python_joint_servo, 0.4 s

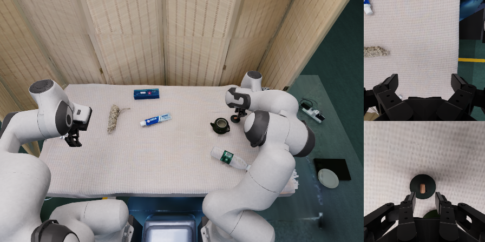R joints -34 36 22 -104 -19 137 32, 633 -401 85, 1 0 -100, -98 -19 -1, 33. L joints 6 -39 12 -150 8 114 59, 332 371 325, 3 0 -100, -100 2 -3, 85. Camera -123 -46 1156, 54 -1 -84, 1 -100 2
right.servo_j([-0.598, 0.622, 0.391, -1.821, -0.325, 2.388, 0.561])
right.gripper.move(0.033)
left.servo_j([0.112, -0.673, 0.211, -2.624, 0.136, 1.988, 1.038])
left.gripper.move(0.085)

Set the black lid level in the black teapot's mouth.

right.servo_j([-0.593, 0.646, 0.395, -1.779, -0.331, 2.357, 0.527])
right.gripper.move(0.034)
